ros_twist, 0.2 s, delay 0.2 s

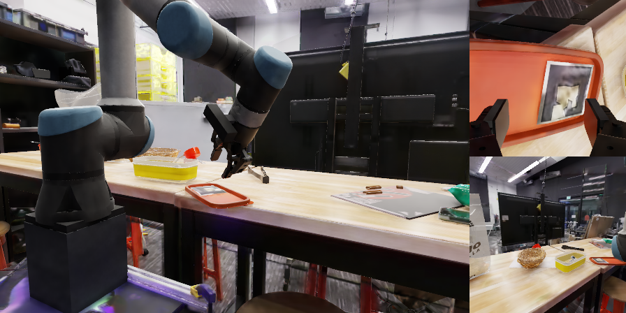R 231 -232 103, 32 56 -76, 29 71 64, 52. Camera -383 -571 211, 89 44 -12, 44 -90 1

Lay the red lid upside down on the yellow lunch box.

twist: {linear: {x: -0.037, y: -0.076, z: -0.011}, angular: {x: 0.16, y: -0.04, z: -0.11}}
gripper: {position: 0.052}
